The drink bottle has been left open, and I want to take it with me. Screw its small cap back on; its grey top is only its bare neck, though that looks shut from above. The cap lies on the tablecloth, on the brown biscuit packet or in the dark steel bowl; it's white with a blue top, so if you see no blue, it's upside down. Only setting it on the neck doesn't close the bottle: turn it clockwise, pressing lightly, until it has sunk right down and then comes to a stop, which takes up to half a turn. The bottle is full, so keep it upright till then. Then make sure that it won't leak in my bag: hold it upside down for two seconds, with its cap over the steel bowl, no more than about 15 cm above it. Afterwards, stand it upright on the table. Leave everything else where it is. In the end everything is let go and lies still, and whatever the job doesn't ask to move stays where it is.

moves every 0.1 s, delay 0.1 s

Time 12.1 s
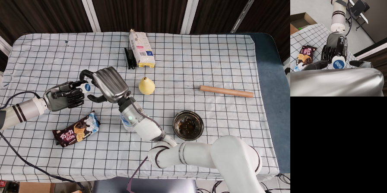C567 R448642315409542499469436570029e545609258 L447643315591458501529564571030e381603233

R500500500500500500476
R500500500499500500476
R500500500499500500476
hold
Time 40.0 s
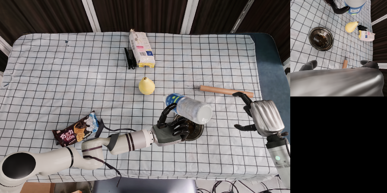C567 R572661303440571538488445583098e606597221 L523653302551437559576565503062e421616251

L474505503527500518490e469501494
L474506504526499518490e468504490
L474509504527499519490
L474511504526498519490
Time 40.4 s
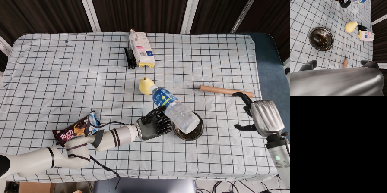C567 R572661303440571538488445583098e606597221 L513655302569435531556576533062e410617248

L473514504526498520490
L473517504525498519490
L474519504524497519490
L476520502524497519490
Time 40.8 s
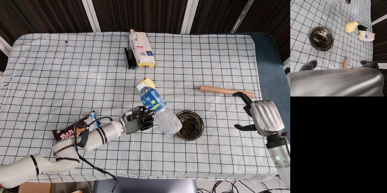C567 R572661303440571538488445583098e606597221 L502663303588452507532569565062e400624238

L476518503524497519490
L475519503524497520490
L476518502525497520490
L477518501525497520490
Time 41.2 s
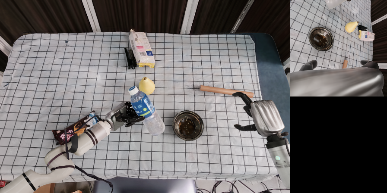C567 R572661303440571538488445583098e606597221 L492670304597478497514549586062e398636224

L477518501524497521490
L478517501524497521490
L481518501522497518490
L483520500520497516490
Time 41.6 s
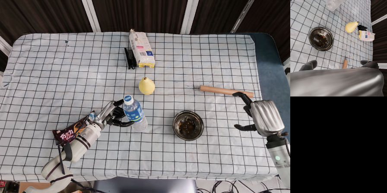C567 R572661303440571538488445583098e606597221 L481681305599516500498513599062e404645210

L490523500513498510490
L497522500507499504490
L503518499503500500490
L507510500500500496490
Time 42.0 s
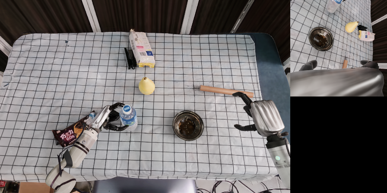C567 R572661303440571538488445583098e606597221 L476691305595529505495500600062e409648206

L508504499500501497490
L506504498
L505504498
L505504497
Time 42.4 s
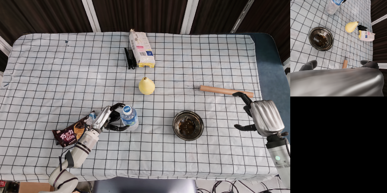C567 R572661303440571538488445583098e606597221 L477693306596526505495499600062e410648209

L504504497
L504504497
L504504497
L504504497
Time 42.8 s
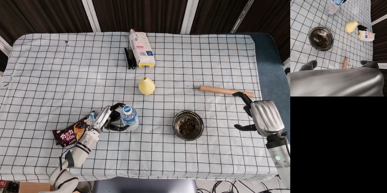C567 R572661303440571538488445583098e606597221 L477693306596526505495499600062e410648209

L503503497
L502503498
L502503498
L501503499
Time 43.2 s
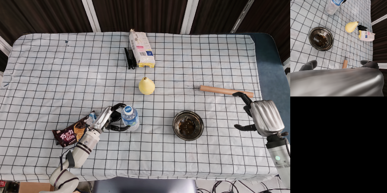C567 R572661303440571538488445583098e606597221 L478693305596526505495499600062e410648209

L501503499
L500503499
L500503499
L500503499
L500503499
L500503499500500500514
L499503499
L493501499500500501530
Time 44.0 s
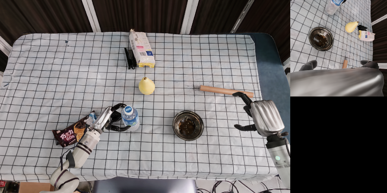C567 R572661303440571538488445583098e606597221 L478693305597525505495500600065e409648209

L486498499500500501522
L476490501501500500520
L470489500501500500512
L467484501501499500510
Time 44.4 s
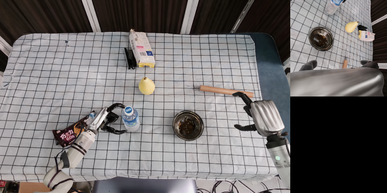C567 R572661303440571538488445583099e606597221 L470692304596527504496501600093e403646208

L469479500501499499507
L473473500502500499505
L476471500
L483475501
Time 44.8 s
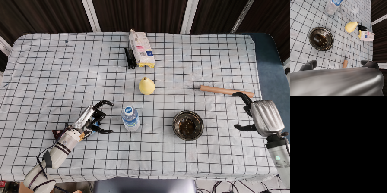C567 R572661303440571538488445583099e606597221 L460683304596526504496500600097e394641206

L487483501
L493490501
L498494501
L499495501
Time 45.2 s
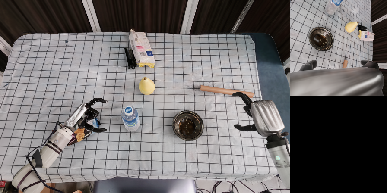C567 R572661303440571538488445583099e606597221 L457680304596527504496500600097e390638205

L499495501
L499495501
L499495501
L499496501
L499497501
hold
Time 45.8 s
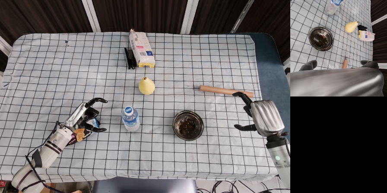C567 R572661303440571538488445583099e606597221 L457679304596526504496500600097e390638205

hold
hold
hold
hold
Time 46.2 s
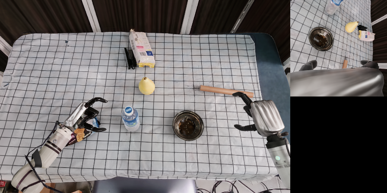C567 R572661303440571538488445583099e606597221 L457679304596526504496499600097e390638205

hold
hold
hold
hold
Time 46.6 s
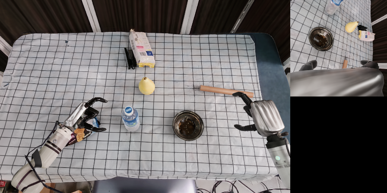C567 R572661303440571538488445583099e606597221 L457679304596526504496499600097e390638205

hold
hold
hold
hold
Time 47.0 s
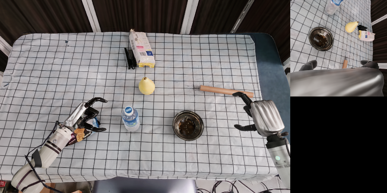C567 R572661303440571538488445583099e606597221 L457679304596526504496499600097e390638205

done
